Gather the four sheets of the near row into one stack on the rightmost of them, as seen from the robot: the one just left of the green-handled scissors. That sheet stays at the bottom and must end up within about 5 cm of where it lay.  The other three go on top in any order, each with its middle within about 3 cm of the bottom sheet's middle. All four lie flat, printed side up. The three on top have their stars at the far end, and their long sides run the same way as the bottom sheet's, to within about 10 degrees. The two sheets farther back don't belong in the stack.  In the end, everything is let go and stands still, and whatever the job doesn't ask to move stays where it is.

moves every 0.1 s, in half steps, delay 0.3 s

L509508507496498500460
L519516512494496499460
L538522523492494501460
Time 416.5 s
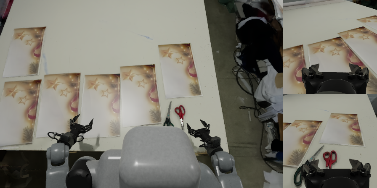C568 R579774312477559578596499529090e596705167 L415770316517559579597506475089e413731173

L547530530488492501469e408482541
L556526535488494499481e339434565
L556540523484496500491
L556544521484494500500
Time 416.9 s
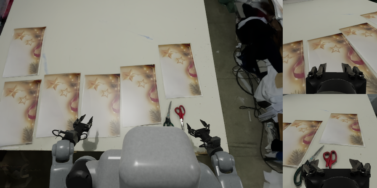C568 R579774312477559578596499529090e596705167 L420774321512564576598504482037e405732180

L553538527484492500500e400488623
L551538528484494500500e424502630
L549536530486494500500
L547536532488492501500
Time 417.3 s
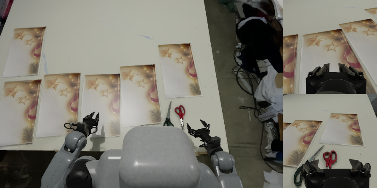C568 R579774312477559578596499529090e596705167 L430781326507572569599502488028e381727198

L548536532486492500500e492542616
L548536532486492500500e502542613
L546534536488492501500
L548536534486492500500
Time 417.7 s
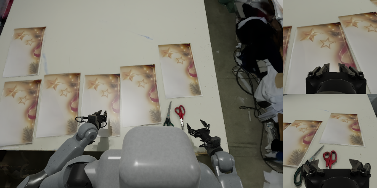C568 R579774312477559578596499529090e596705167 L440789332503579561600500495028e375733221

L543534529488492501500e534542583
L525520523494494501500
L522518515494496499500
L522518515492496499500e512508548
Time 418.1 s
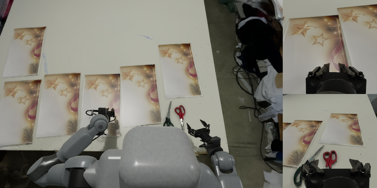C568 R579774312477559578596499529090e596705167 L449795339499585553600501501028e379742239

L522518515492496499500e503498555
L512514516496496502500
L511514509496496502500
L511512505e496488536
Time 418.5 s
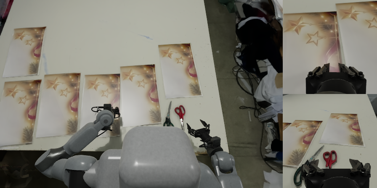C568 R579774312477559578596499529090e596705167 L453799342498587549600500504028e383746248

L509508507496498500500e485476540
L503506508
L505506507
L507508505498498502500e494484532
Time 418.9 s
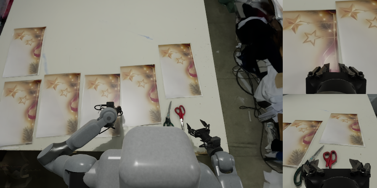C568 R579774312477559578596499529090e596705167 L456801343497589546600500506028e383745255

L505506505e489474539
L497502506
L498504500
hold
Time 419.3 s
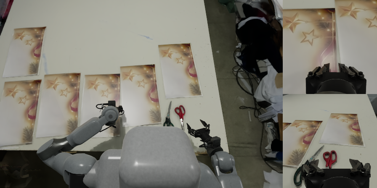C568 R579774312477559578596499529090e596705167 L458802344496589545600501507028e383743260

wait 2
L500506500
L502510500
L502512500498498500500e489480521
L504510498e487472527
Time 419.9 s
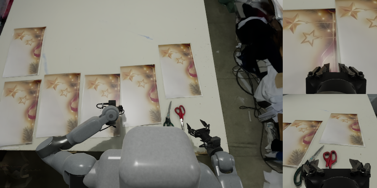C568 R579774312477559578596499529090e596705167 L458802344496589545600501507028e382741263

L498506504
L502510500
L502510500
L504508500e492482517
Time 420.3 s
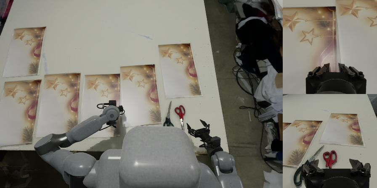C568 R579774312477559578596499529090e596705167 L458804344496590544600501508028e380738265

L504510498e491478521
L498508502
L502510500
L502506502
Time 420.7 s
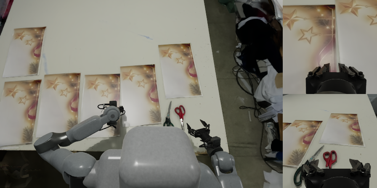C568 R579774312477559578596499529090e596705167 L458806344496590544600501508028e380737267

L502508500
L502510500e496488514
L502512498e496486516
L498508502
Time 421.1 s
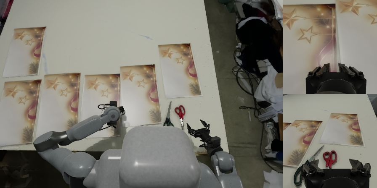C568 R579774312477559578596499529090e596705167 L458808345496589544600501508028e380735269

L498510500
L498512500
L500500500
L500500500
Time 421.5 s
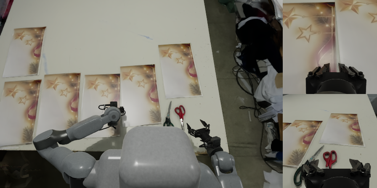C568 R579774312477559578596499529090e596705167 L459809345496589545600501508028e379734270

hold
hold
L500500500502500500472
L500500500502500500472
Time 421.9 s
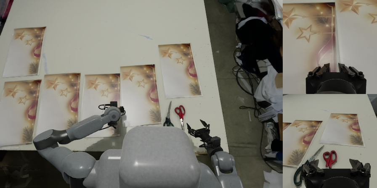C568 R579774312477559578596499529090e596705167 L459809345496589545600501508028e379734270

L502502498500500498483
L502500500500500498492
L498500500500500500492
L500500500500500500492
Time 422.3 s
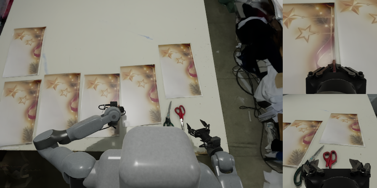C568 R579774312477559578596499529090e596705167 L459809345496589545600501508009e379734270

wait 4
L500488500
L500474500
L511462505
L521456511
L546470516
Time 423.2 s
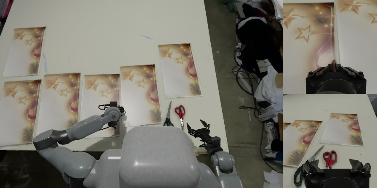C568 R579774312477559578596499529090e596705167 L459808344496590544600501508009e380734271

L562484522
L568496520500500498492e546518552
L564500522e546510552
L562500524
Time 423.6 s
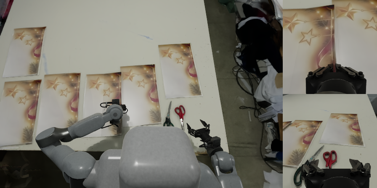C568 R579774312477559578596499529090e596705167 L466802347496589545600500508009e384736276

L564500522500500498492
L562502522
L562502522
L564500522500498500492e555502547
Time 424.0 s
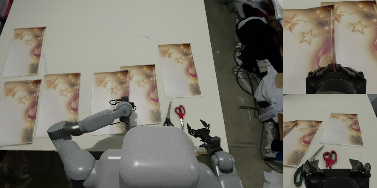C568 R579774312477559578596499529090e596705167 L480802351497589545600499508009e395740285

L564500524e555494549
L560500523
L560502521
L562500522500498500492
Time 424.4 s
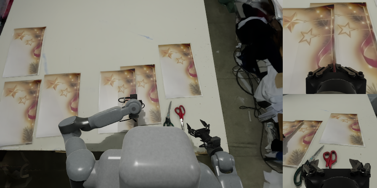C568 R579774312477559578596499529090e596705167 L493802355497589545600498509009e406742292

L562500524
L562502524e553482541
L560502523502498500492e551474542
L559504525
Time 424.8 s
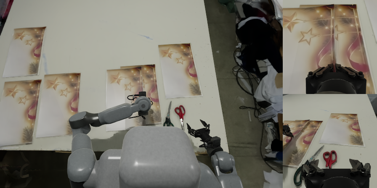C568 R579774312477559578596499529090e596705167 L506802359498589545599498510009e418742299

L562510522500500498492
L556514521
L550514522e549478526
L542516517e541472527
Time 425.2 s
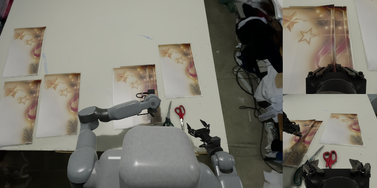C568 R579774312477559578596499529090e596705167 L519803363498589545599497510009e429740306

L532512518
L521512511
L517506508
L509502505500500500520e508482513
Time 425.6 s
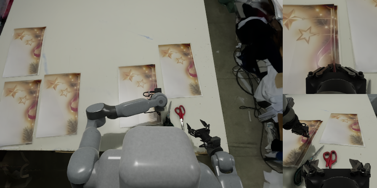C568 R579774312477559578596499529090e596705167 L528806366498589545599496511009e438737309

L503500504500500500520e503482512
L499496506502500500516
hold
hold
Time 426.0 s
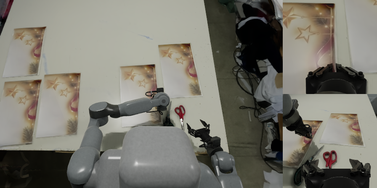C568 R579774312477559578596499529090e596705167 L530807367498589545599496511024e441736310

hold
hold
L502484500
L500472500
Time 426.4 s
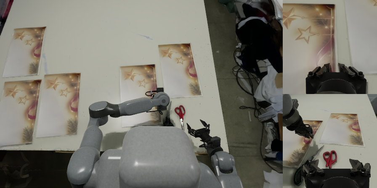C568 R579774312477559578596499529090e596705167 L530807367498589545599496511027e440735311

L502458500
L500450502e495460526
L502466502e495466522
L497486506
